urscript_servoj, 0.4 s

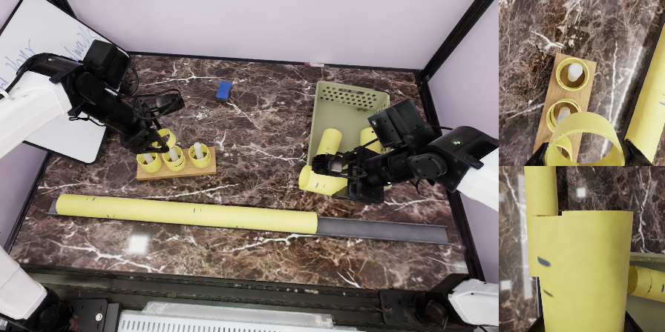R joints 34 79 62 -51 -18 -49, 244 -201 157, 15 45 -88, 98 -16 9, 52. L joints -20 108 94 -62 26 45, 360 189 160, 4 -49 -87, -93 -33 14, 52. Camera 0 5 724, 45 -3 -89, -2 -100 2
servoj([0.5885, 1.3777, 1.0804, -0.8950, -0.3098, -0.8633]) # right
rq_move(111) # right
servoj([-0.3556, 1.8868, 1.6448, -1.0839, 0.4582, 0.7817]) # left
rq_move(112) # left

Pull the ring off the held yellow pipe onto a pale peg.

servoj([0.5201, 1.3423, 0.9948, -1.0475, -0.2192, -0.9979]) # right
rq_move(222) # right
servoj([-0.3297, 1.9248, 1.6755, -1.1688, 0.2433, 0.8362]) # left
rq_move(223) # left
